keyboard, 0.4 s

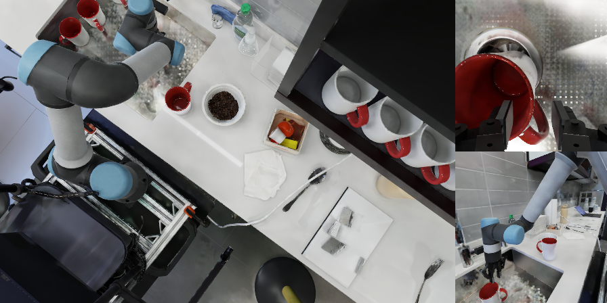R -296 1461 604, -8 100 4, 87 9 -48, 32. Camera 1433, 0 99 10, 100 0 0

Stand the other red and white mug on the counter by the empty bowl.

> a1 f31 w4 x1
